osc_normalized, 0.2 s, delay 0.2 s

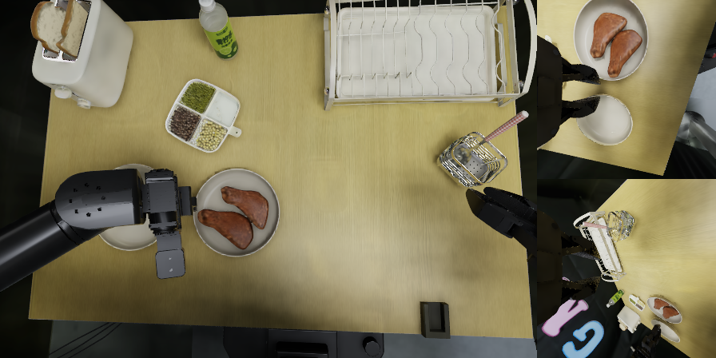R 348 -289 270, 62 44 -64, -10 86 49, 41. L 325 281 91, -3 26 -97, -11 96 26, 29. Camera 300 1 854, 12 9 -99, 1 -100 -9

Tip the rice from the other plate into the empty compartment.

[0.000, 0.000, 0.000, 0.000, 0.000, 0.000, 0.11, 0.001, -0.005, 0.003, -0.002, 0.001, 0.007, 0.39]
